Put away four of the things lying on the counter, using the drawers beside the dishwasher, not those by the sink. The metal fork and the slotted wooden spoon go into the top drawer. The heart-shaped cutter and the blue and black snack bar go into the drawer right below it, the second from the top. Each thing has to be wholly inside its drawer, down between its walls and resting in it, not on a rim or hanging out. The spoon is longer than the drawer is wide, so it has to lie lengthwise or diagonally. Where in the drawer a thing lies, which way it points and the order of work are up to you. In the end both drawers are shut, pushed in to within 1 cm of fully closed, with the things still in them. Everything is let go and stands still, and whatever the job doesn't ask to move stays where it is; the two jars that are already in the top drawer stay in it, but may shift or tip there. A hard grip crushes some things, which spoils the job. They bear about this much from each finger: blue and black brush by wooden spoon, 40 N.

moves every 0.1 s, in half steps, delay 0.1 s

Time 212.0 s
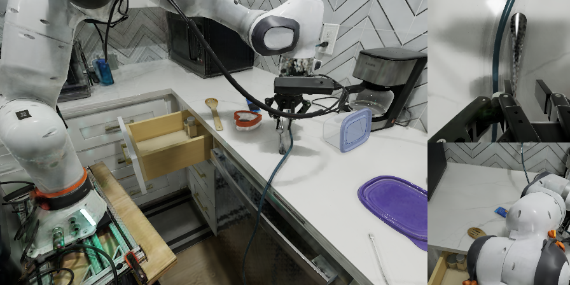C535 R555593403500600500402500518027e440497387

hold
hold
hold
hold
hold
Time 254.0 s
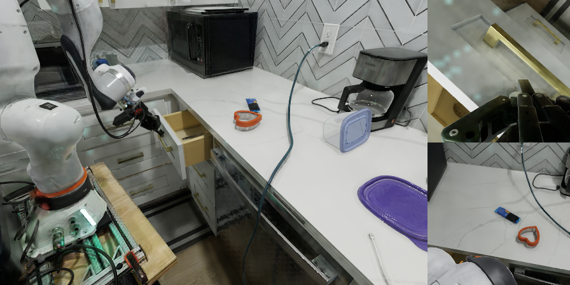C535 R441632459557582501426551544000e402483389

R625498584506488464500
R623498582506488466500
R598496570506490472500
R590496566506492474500
R582494561508492476500
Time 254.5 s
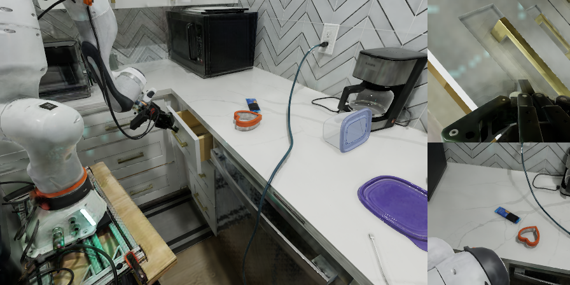C535 R456632467569572506431562537000e406488397

R576494559507494478500
R573492555507496482500
R569492552507498486500
R563492550509500489500
R555490544509500491500
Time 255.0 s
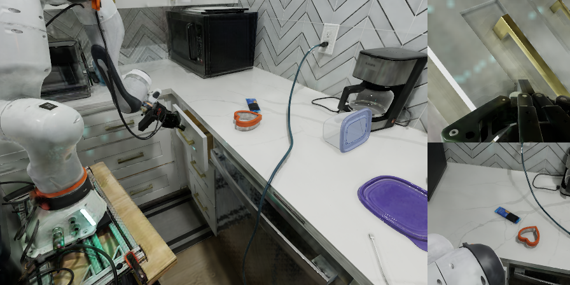C535 R463633471573568509434567534000e408490401

R551490541507500490500
R549490541506500492500
R551490541506500492500
R553490543506498492500
R551490541506498492500
